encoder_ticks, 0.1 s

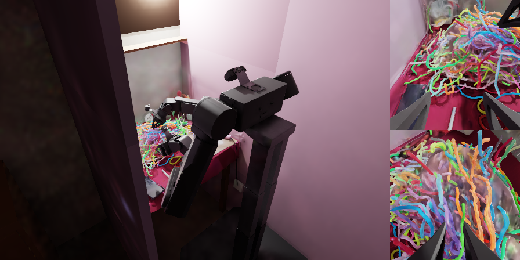R joints -52 -9 37 -43 -24 24 56, 591 122 154, 33 47 -82, 82 -57 0, 23. L joints 3 -25 -44 118 -3 60 -59, 369 204 171, 82 20 -54, 22 -97 -2, 69. Camera -491 696 944, 63 -53 -56, -64 -77 0
1458,1945,2470,1563,1777,2317,2687,23,2084,1759,1549,3396,2016,2736,1381,69

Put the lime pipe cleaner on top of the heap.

1460,1945,2470,1557,1777,2315,2687,23,2084,1759,1549,3396,2016,2736,1381,70
